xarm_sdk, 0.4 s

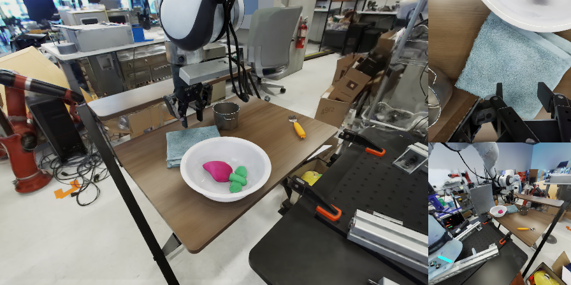R 664 176 94, -1 0 -100, 0 100 0, 50. Camera 218 460 397, 63 -51 -59, -65 -76 -3
arm.set_servo_cartesian([664.4, 175.9, 94.2, -179.9, -0.5, 179.9])
arm.set_gripper_position(486)

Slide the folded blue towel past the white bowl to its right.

arm.set_servo_cartesian([662.3, 179.9, 38.2, -180.0, -0.2, 179.9])
arm.set_gripper_position(488)
